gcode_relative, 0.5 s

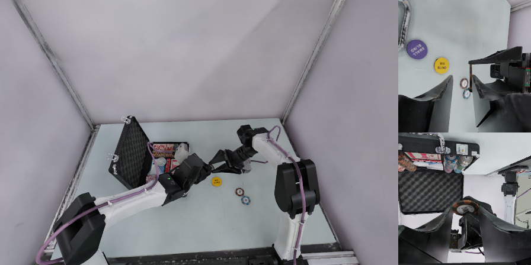R 349 -100 156, -11 70 -71, -99 -16 -1, 39. L 341 -65 160, 77 -37 -52, 12 -71 69, 27. Camera -79 -14 869, 66 -3 -75, -5 -100 0

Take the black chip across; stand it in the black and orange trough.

T1 G91 G1 X0.2 Y0.9 Z1.4 A0.2 B0.3 C-0.1 S27.7
T2 G91 G1 X0.1 Y-0.2 Z-0.5 A0.3 B0.1 C0.1 S27.9
